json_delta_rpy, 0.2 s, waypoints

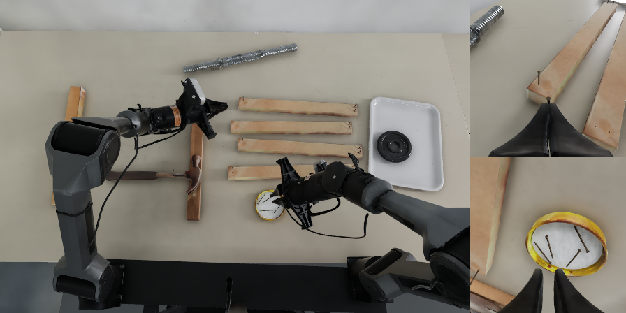R 181 -103 64, 7 45 -89, -91 -33 -24, 9. L 437 30 56, 38 -84 -40, -91 -42 2, 0. Camera 1 4 851, 34 -1 -94, -2 -100 0

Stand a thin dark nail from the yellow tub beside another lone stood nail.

{"right": {"position": {"x": -12.5, "y": -3.3, "z": -6.6}, "rotation": {"roll": 2.9, "pitch": 9.7, "yaw": -9.2}, "grip": 0.08}, "left": {"position": {"x": -0.2, "y": 0.1, "z": 0.0}}}
